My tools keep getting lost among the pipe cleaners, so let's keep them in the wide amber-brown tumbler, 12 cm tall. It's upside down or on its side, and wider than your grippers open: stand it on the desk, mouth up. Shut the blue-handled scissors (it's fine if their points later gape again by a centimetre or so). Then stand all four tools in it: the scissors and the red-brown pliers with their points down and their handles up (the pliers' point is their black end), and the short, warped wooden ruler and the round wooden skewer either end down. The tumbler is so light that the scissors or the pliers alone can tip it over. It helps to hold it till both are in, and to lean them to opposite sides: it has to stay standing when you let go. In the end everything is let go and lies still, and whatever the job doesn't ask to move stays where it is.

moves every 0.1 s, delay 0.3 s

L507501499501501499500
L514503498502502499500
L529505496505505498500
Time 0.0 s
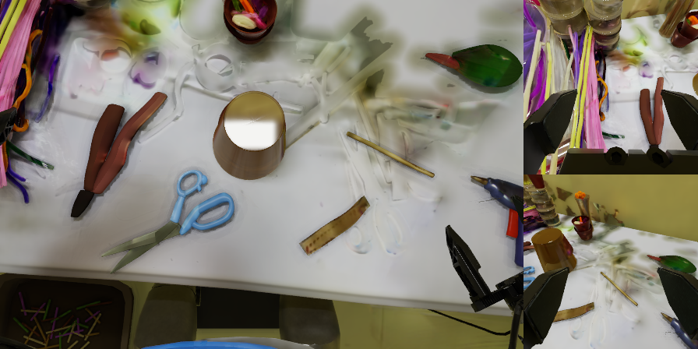C582 R566624256461528588592507538082e553630191 L429630287529560574594495467082e426622221

L540506494508507497500
L555508492511510495500
L563508490512511495500
L568509490513512495500
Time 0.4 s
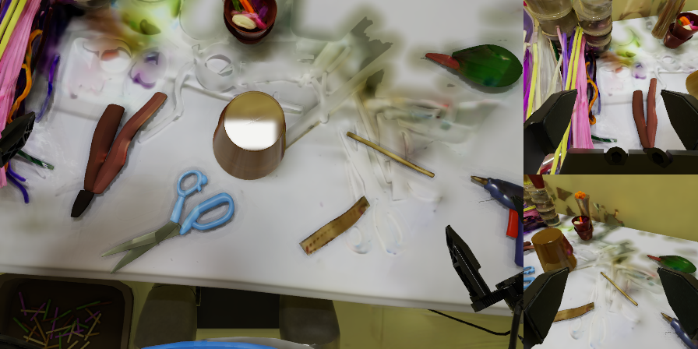C582 R566624256461528588592507538082e553630191 L435632286533557575593493464082e429626219

L570509490514513496500
L570509490514513495500
L571508491515513496500
L571508491516514495500
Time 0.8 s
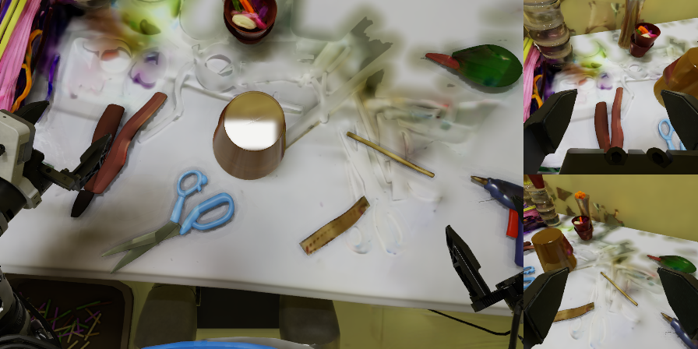C582 R566624256461528588592507538082e553630191 L457637283547544576587490452082e441637214

L570510490516515494500
L560511492515515493500
L551511492514514493500
L534509494511511494500
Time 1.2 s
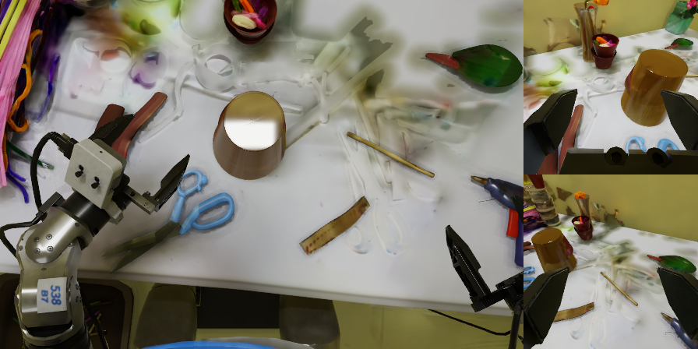C582 R566624256461528588592507538082e553630191 L479642279560529575579493439082e453642204

L523507494509509495500
L514502495505506496500
L510498496503504497500
L508496497502502498500
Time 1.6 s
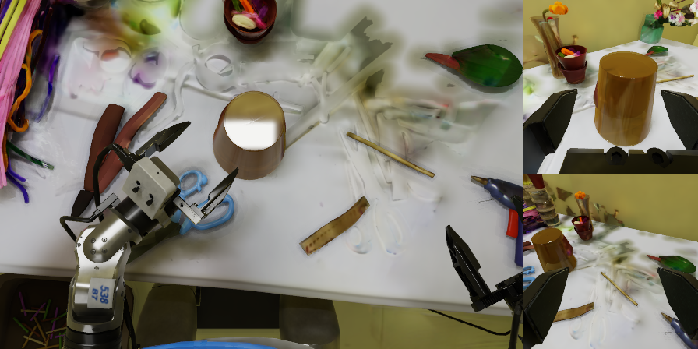C582 R566624256461528588592507538082e553630191 L493647277570515569570498429082e457642200

L508495498501502498500
L507496498501502498500
L507496497
L505496498
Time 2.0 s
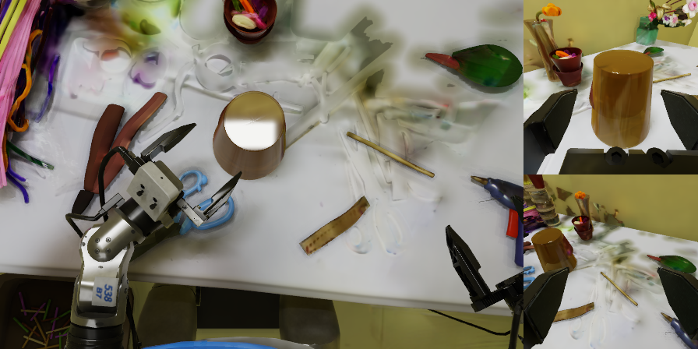C582 R566624256461528588592507538082e553630191 L494648277572512568568499427082e458642200

L504497499
L502498499
L501498499
hold
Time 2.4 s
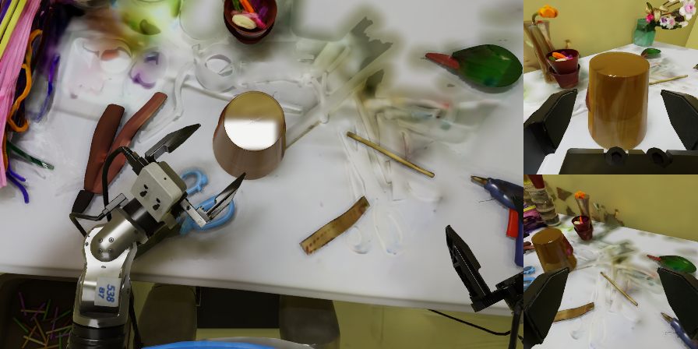C582 R566624256461528588592507538082e553630191 L495648277573512567568499426082e458642200

hold
hold
hold
L502501503
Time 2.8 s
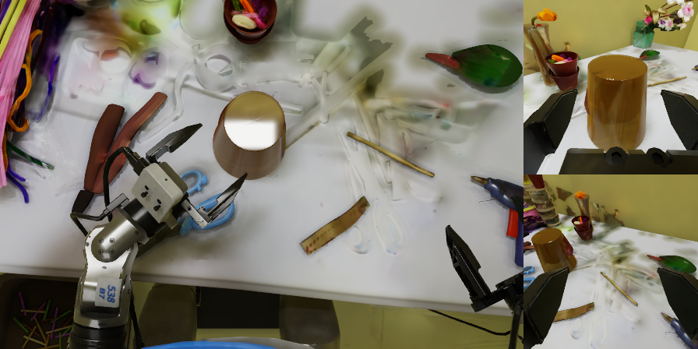C582 R566624256461528588592507538082e553630191 L496647276574511567567499426082e458642200

L505501505
L509503510499500500500
L512507513
L512509513
L512509511
L508507508
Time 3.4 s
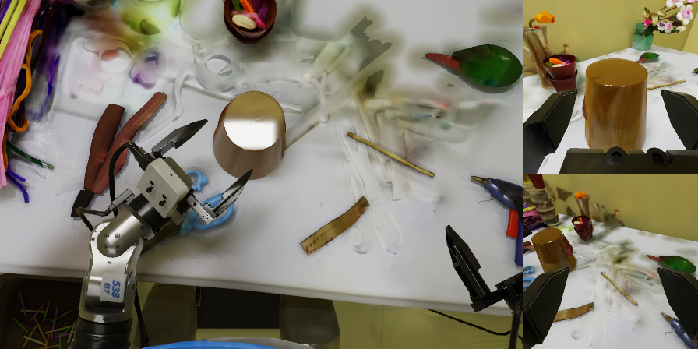C582 R566624256461528588592507538082e553630191 L498647278574509566567498426082e459643202

L506505506
L503503503500500500460
L502501502500500500460
L501501502500500501460
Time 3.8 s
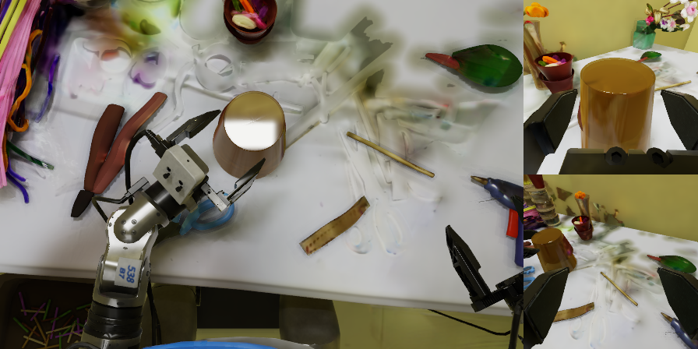C582 R566624256461528588592507538082e553630191 L502649282574511566567497426082e461643205

L501501502500500501460
L501501501500500501460
hold
hold
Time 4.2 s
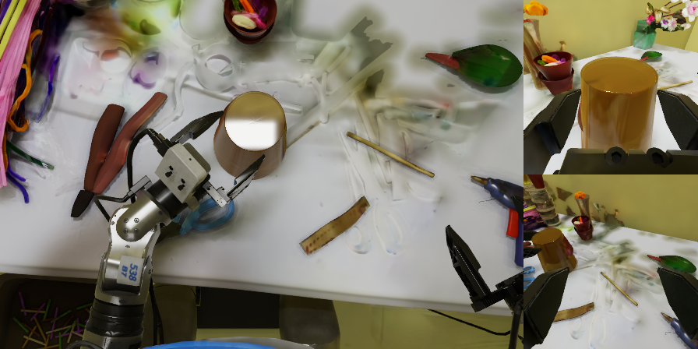C582 R566624256461528588592507538082e553630191 L502649282574510567567497426075e461643206

hold
hold
hold
L500497501498500499490
L500494501497500498490
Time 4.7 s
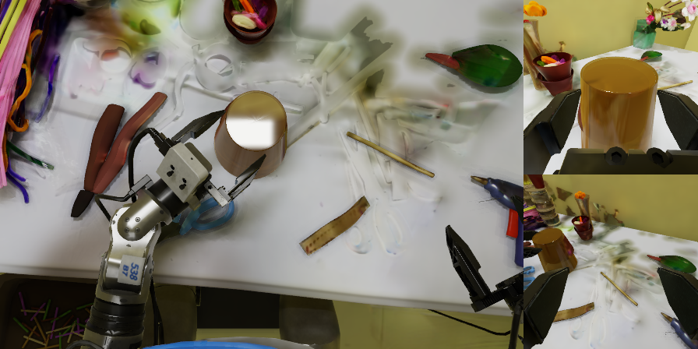C582 R566624256461528588592507538082e553630191 L503649282574511566567498426075e461643206

L500488501494501495490
Re503493491 L500482502492502492490
R497498501502498498495e501493489 L501478504486504487490
R492496501505496497495 L502476505482504484490
R487492503510493493486 L503481505478505481490
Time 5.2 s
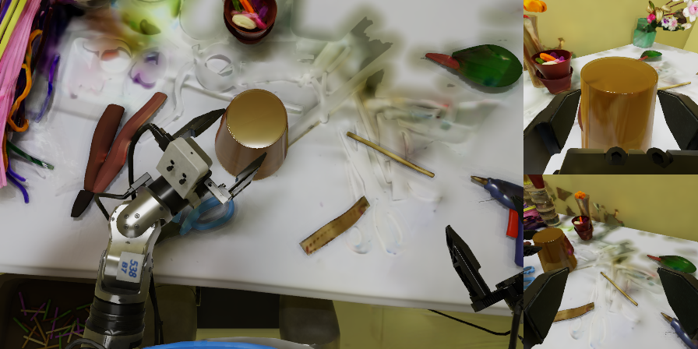C582 R566624256462528588592507538082e553630190 L503648283574513566567492426075e462644208

R482490503513491490489 L504486504475506480490
R475487504517487485479 L506492504474507479490
R472485505520485483484e493502497 L507497503474507478490
R471488505522483481481e495501498 L507505502473506478490
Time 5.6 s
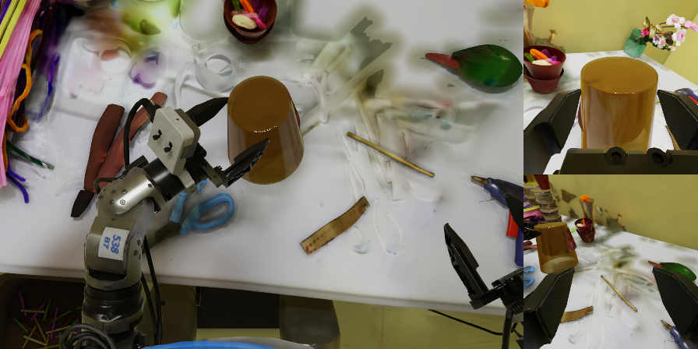C582 R563622256458524588590500543070e552629188 L504641285579514560560465428075e464644215

R480492503515488488488e498500498 L504503501482504485490e504497512
R491496501508495495494e498501501 L502500499492503492490e497499505
R489498502509493492500 L504500501490504490490
R490499502508494493500e499502503 L503499502492503491490e497498508
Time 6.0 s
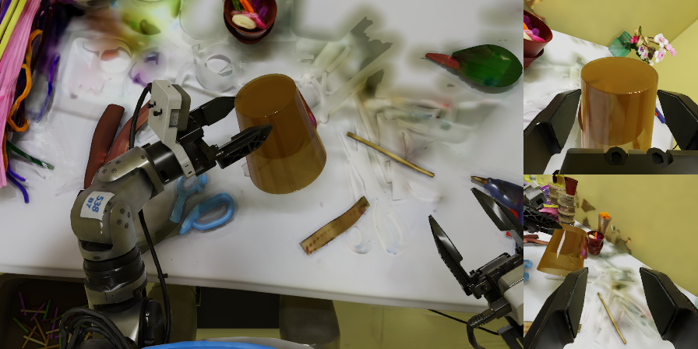C582 R555618258448515584581475554047e549631188 L506641287585512551546435440075e467643223

R486502503513490489500 L503503503486504487490
R491503501508493493500e499502503 L503499501491503490490e498498507
R495502501505496496500e500501502 L500498502495502494490e496499505
R491503501509493492500 L503498501491503490490
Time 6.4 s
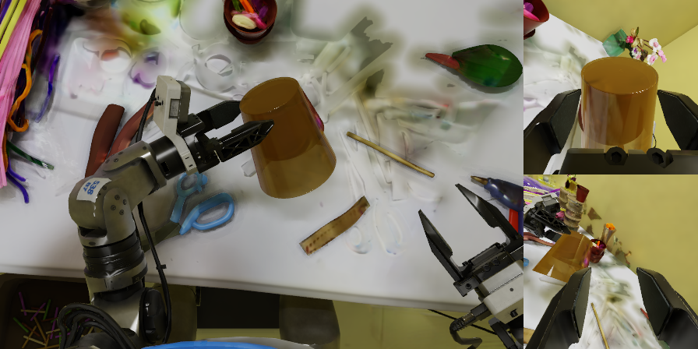C582 R550617258441509581572460557042e548632190 L507643287588510546535421450075e468642226

R492502501508494493500e500502505 L502498502492503492490e497498507
R489507503513490489500 L503500503486503488490
R486511503516487486500 L506499502482505483490
R484513504521484483500e505505518 L506500504477505480490
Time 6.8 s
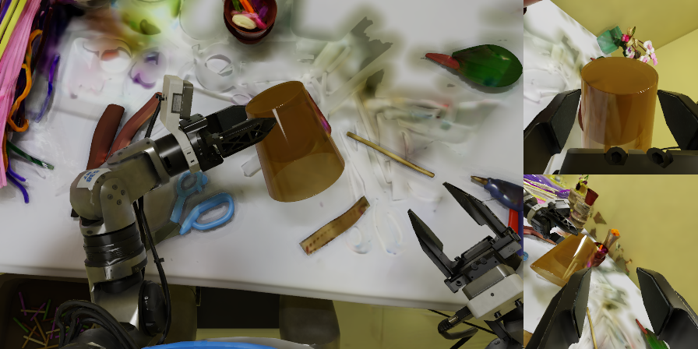C582 R548618259437507577565451558042e548633191 L509644287590508543528414458075e468641227

R483515503522484482500e510501516 L510499501475506477490
R482515504522483482500 L510498500477505479490
R480512505523483484500 L509497500480504481490
R482511506520485485500 L507495500486503485490
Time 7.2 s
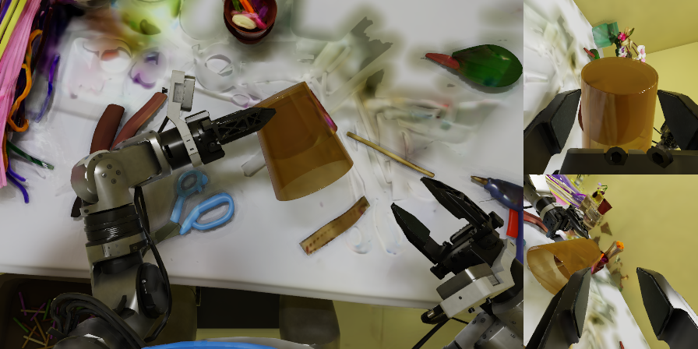C582 R544621260428503569548431554042e548635197 L510646288592504538513403478074e468639232

R483509506518486487500 L505494500490502488490
R486506506513490491500 L503493501496501492490
R488504505509493494500 L502492502499500495490
R493502503505496497500 L501491503501500496490e495501500
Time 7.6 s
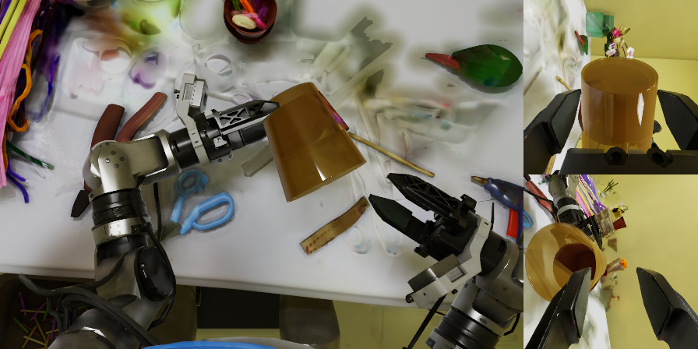C582 R537626262415506553518410539042e554634204 L514648288594495534493400505074e470637236

R496501501502498498500e506497502 L500491503502499497490e494501500
Re506497499 L500491502502500497490
L496494504
R499498501 L496496504
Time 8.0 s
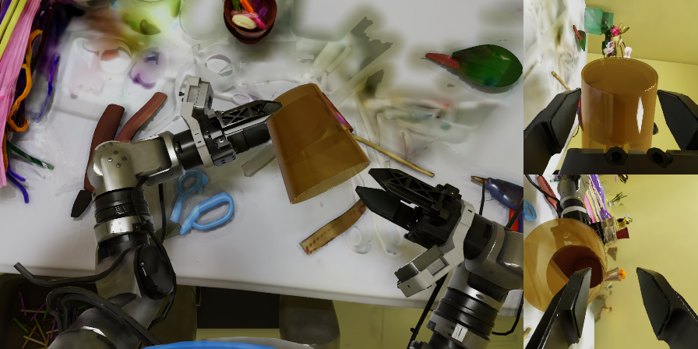C582 R534628264412508547508405531042e556634208 L515647287594493533489401510074e470637237

L497496503
L498498501
R499498500 L499499500
hold
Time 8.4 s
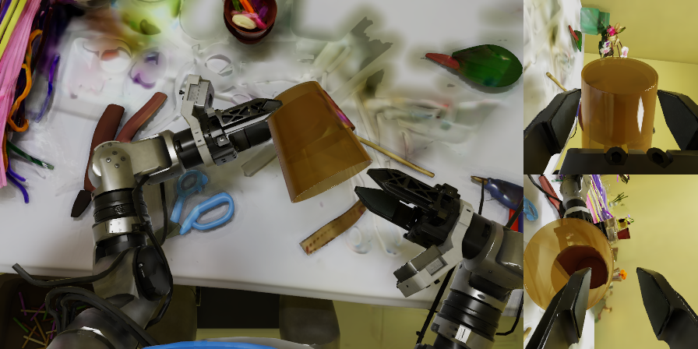C582 R534628264412508547507405531042e557633208 L515646288594491534487401508074e469637237

hold
hold
hold
R497500502
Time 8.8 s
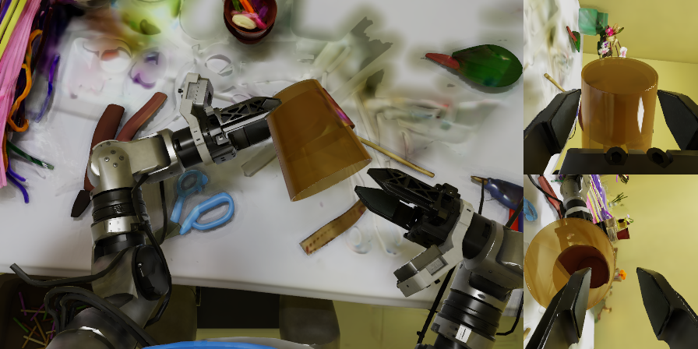C582 R534628264412508547508405531042e557633208 L515645288594490534487401508074e469637237

R494500505501500501500
R489501510
R486503513500501501500e495503506
R485504514e497502505
R486506513
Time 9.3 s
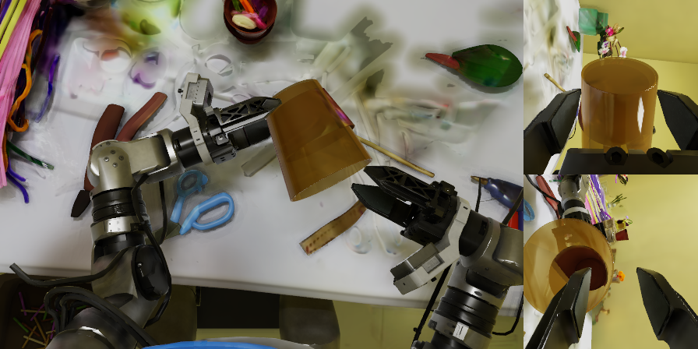C582 R532627265412506546508405529042e556634209 L514645288594490534487401508074e469637237

R490505510
R493504506
R497503503498501500460
R498501501499501500460e504498498
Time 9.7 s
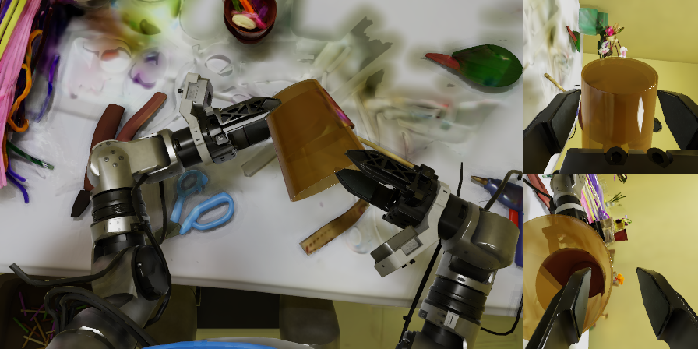C582 R527628269412506547509404528042e554635212 L514645288594490534487401508074e469637237

R499500501500500500473e505498498
R499501500500500500493
R498500500500500501495 L502500498500501500460
R497500499500499501495 L503500498500501499460
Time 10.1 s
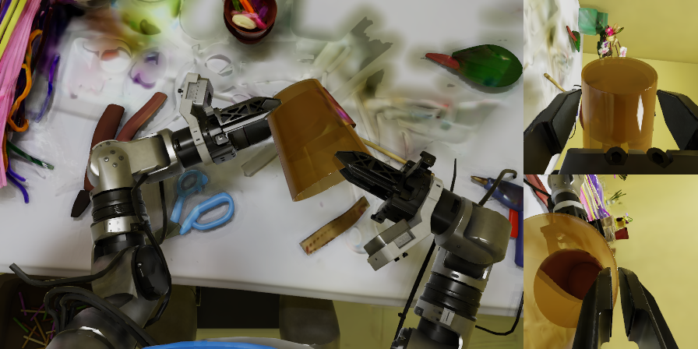C582 R527629271413507548509405529006e554635212 L514645288593490534487401508066e468637237

R498500499500499500495 L503500498500501499472
R498500499 L504500498500501500491
R498499500 L503501498
L503501499
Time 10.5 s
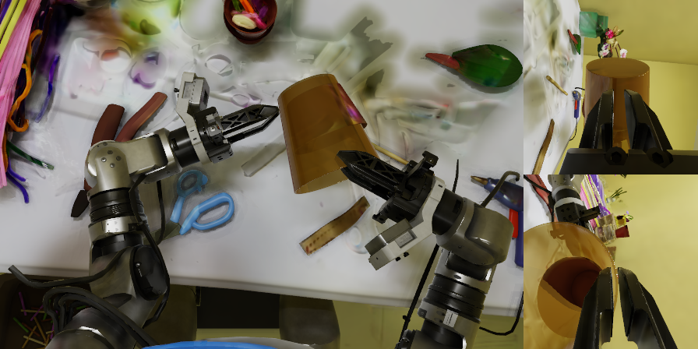C582 R527629271413507549509405529006e555635212 L513646289593490535487401507010e468637237

L503501499
L503500499
L503500499
L503500499
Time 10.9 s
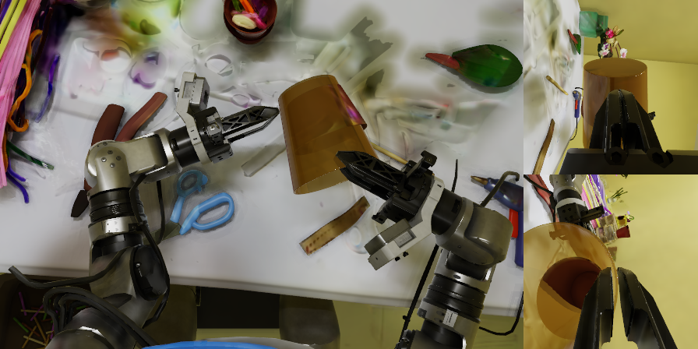C582 R527629271413507548509405530006e555635212 L513646288593491535487401507000e468637237

L502500499
L502500499
L503500499
L503500499
L502500499
L498501499
L493501500500501501500
L484502500502503504514
L476503501504504508506
R501499502497502500495 L471505498508505513505
R501499504494503501495 L470507495510506517500
R498499509487506501495 L475508488514508521511
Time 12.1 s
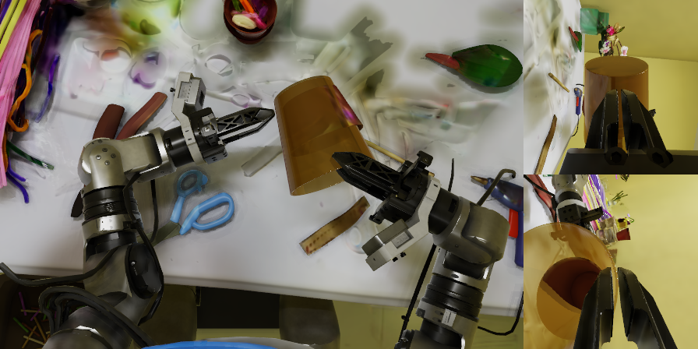C582 R526629270412507547508405530006e554635212 L511646288595492532489401506006e465636237

R496500512482509501495 L479509483516509525509
R492501517475512502495 L482510480518510527514
R489503520471513502495e498501500 L482509481519510528510e474499487
R486504522468514502495e499500508 L482510481519510528515e473498487
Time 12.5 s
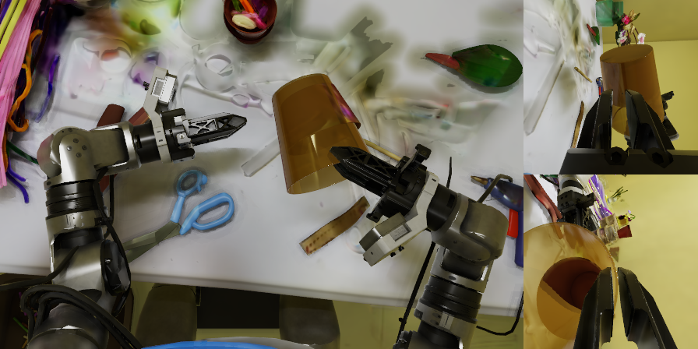C582 R525628272413508548510407535006e554635212 L503648286597505524506400497012e458635239

R484505523468514502495 L485505480519511525511
R482506524468515502495 L486505481520511525516
R481509524467514502495 L483506481519510527511
R482512523466514502495 L482507482519510527515
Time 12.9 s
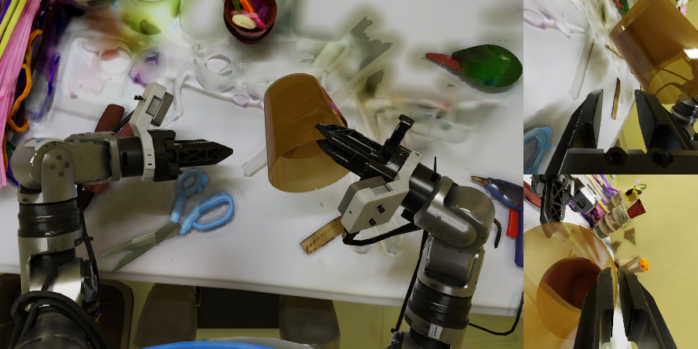C582 R520627279420524555521425563006e552636213 L497653276592537512539412471033e449636234

R483514522465515502495 L480508482519509528510e481494489
R484518520465515502495 L478509483520509529515e479492489
R486521520465516502495e492481541 L482507480519510526510
R490525518466515502495e492480536 L484507482519511526514
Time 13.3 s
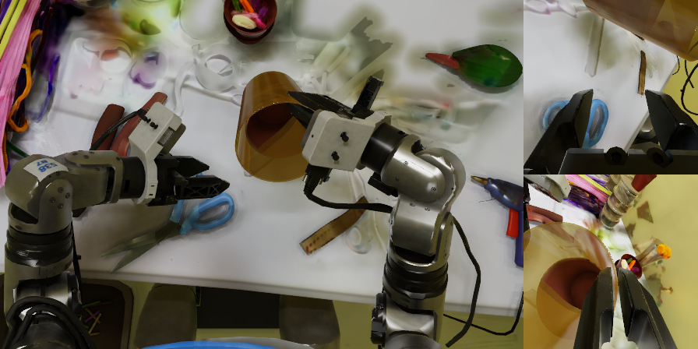C582 R512628289427542554534453581006e549634226 L493656268579561510556436447053e445635230

R492527517466515501495 L483509483518510527510
R494527514469513502495 L485510486516509524510
R497526512473512501495 L488512487514508521506
R500520508480509501495 L489511494511505516500
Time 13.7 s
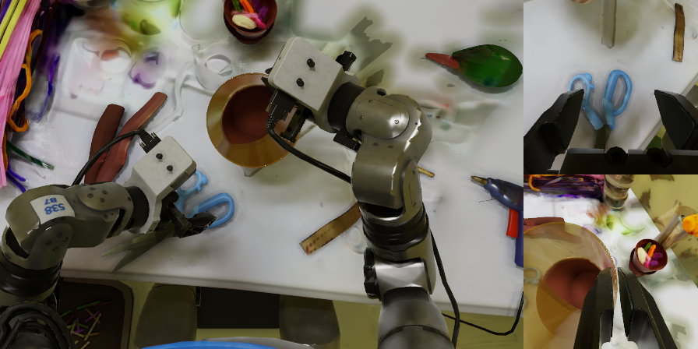C582 R506633296434560546548487586006e545628240 L487660261556581517562472427071e439633227

R501514505486507501495 L491510498508503512500
R501506503493504501495 L492506502504500507500e492493500
R501500503498502501495 L491503505503497504500e492493501
R501497503 L494500505502496501500
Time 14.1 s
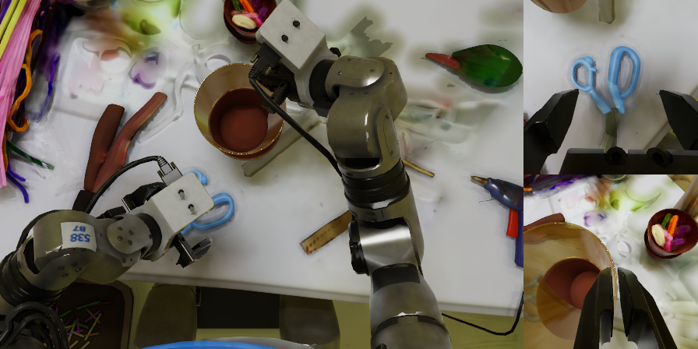C582 R505642300438571534559512580006e541624247 L485664256541588524556496417079e437632227

R500496503 L495499505501496500500
R500496502 L494499505501497501500
R500496502 L494499505501497500500
R500497502 L495499505501497500500
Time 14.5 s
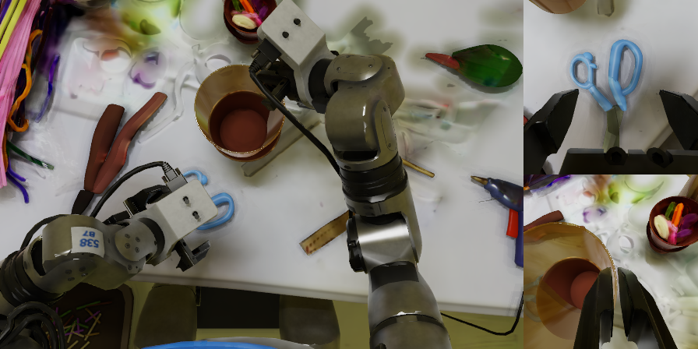C582 R505644300439572533560516578006e540623248 L484665256537589525555501416079e436631227

R500498501 L496499505502498500500
L498499503
hold
hold
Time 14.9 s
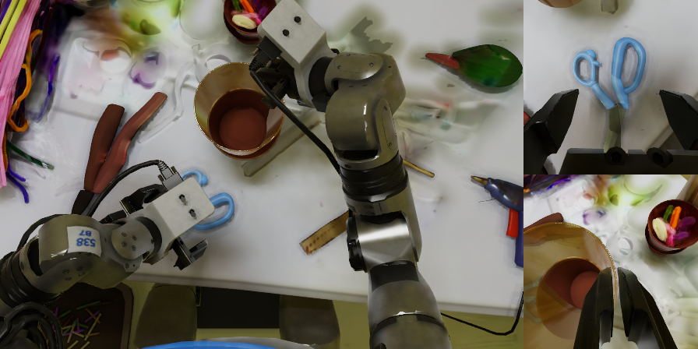C582 R505643301438571533560516578006e540623248 L483665256536590526556501417079e436630227

hold
R499502500500500499495
R498504499501500498495
R498508498502501497495
R499512497503501496495
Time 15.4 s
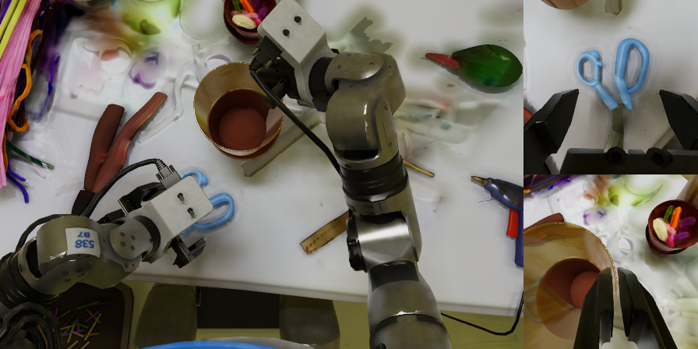C582 R505643301438571533560516578006e540623248 L483665257536589527557502418079e435630227

R500514497503500497495
R500513498503500497495
R500509499
R500507500
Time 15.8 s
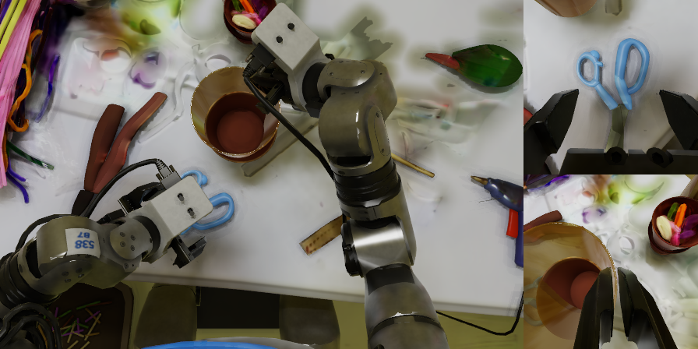C582 R504645300440572534561514578006e539625247 L483665257536589527557502418079e435630227

R501504500
R500504499
R501504499
R501504499
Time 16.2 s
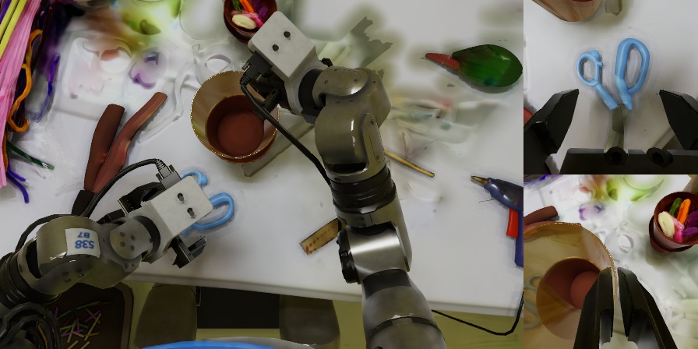C582 R504647300441572536561511578006e538626245 L483665257536589527557502418079e435630227

R501504499
R501504499
R501503499
hold
hold
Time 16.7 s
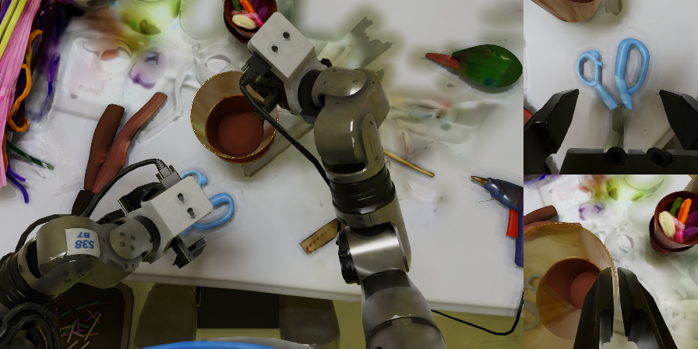C582 R504648300441572536561511578006e538627245 L483665257536589527557502418079e435630227

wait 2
R500501500 L500504501
R500503500 L500508501
R500503500 L500515502500502501500
R500503500 L501519503e490489502
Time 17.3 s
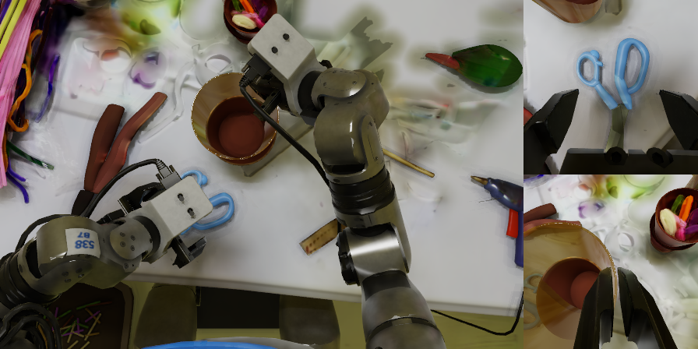C582 R504648300441572536561511578006e538627245 L483665257536589527557502418079e435630227

R500502500 L501521504500502500500e492490502
R501502500 L502519503
R501503500 L502514502
R500502500 L500509503
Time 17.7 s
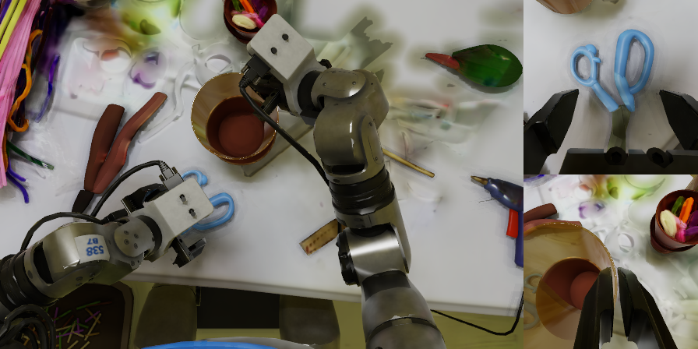C582 R504648300441572536561510579006e538627244 L482670257536590526555502417079e433628227

R501502500 L499505502501500501460
R501502499 L499504499499500501460
R501502500 L501503495497501500460
R500502500 L500501499499500500460
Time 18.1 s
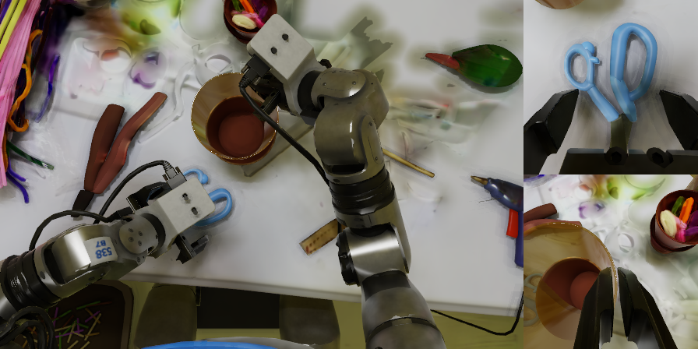C582 R504648300441572536561510579006e538627244 L483674258536589528555503417072e432627227

R500502499 L501501499499500500467
R501502499 L500500500500500500474
R500502499 L500500500500500500475
R500502499 L501500500500500500475
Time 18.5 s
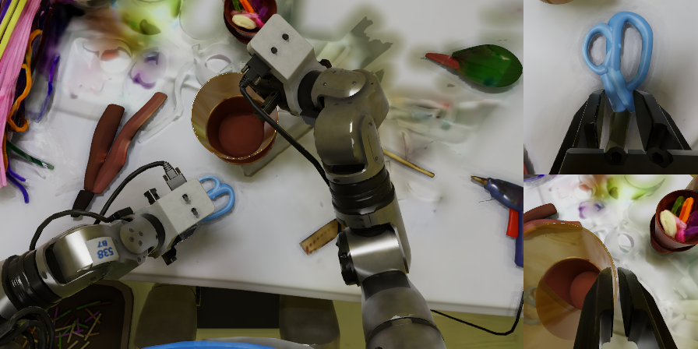C582 R504648300441572536561510579006e538627244 L483675258536590526554502416027e432627227

R501502499
R501502499
R500502499
R500502499
R501502499
R500502499
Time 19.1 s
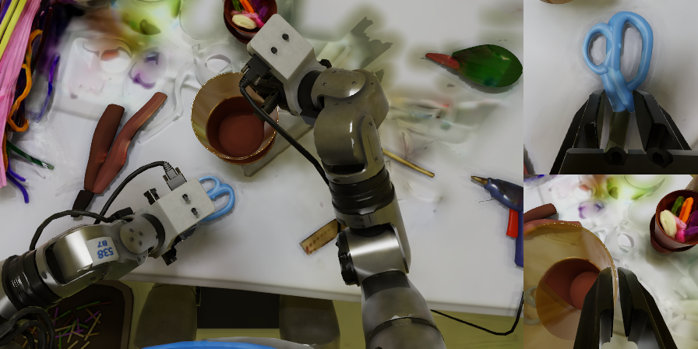C582 R504648300441572536561510579006e538627244 L483675258536590526554503416027e432627227

R500502499
R500502499
R500501500 L500496500500500499490
R500500500 L500492500500500498490
L500480501501499493490
L501469504503499489490
L499455507505499482490
L501446508506499476490
L499439509507498471490
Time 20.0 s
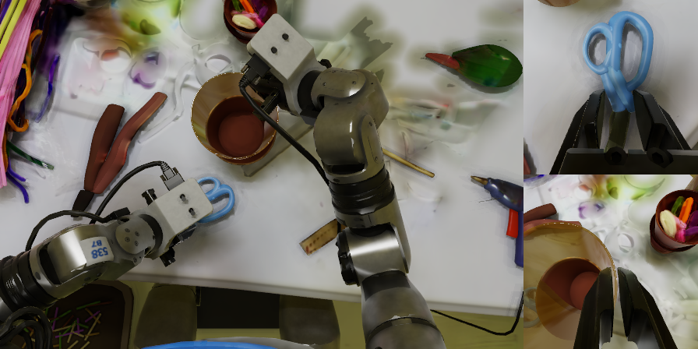C582 R504648300441572536561510579006e538627244 L482672257539589525555500416027e430625225

L501433512509499466490
L497431515511499464490
L493429518512499464490
L486431519514498466490
